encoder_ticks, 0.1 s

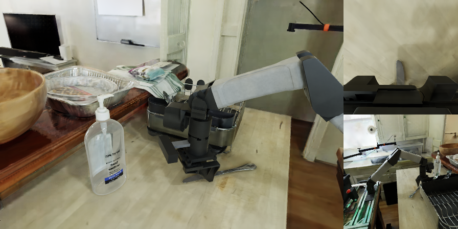R joints 7 142 117 -64 0 -38, 445 28 12, 2 1 -100, 70 -71 0, 46. Camera 319 549 458, 39 -81 -44, -89 -45 3
2126,3669,3383,1321,2043,1618,46

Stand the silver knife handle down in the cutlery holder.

2125,3674,3388,1314,2042,1619,3
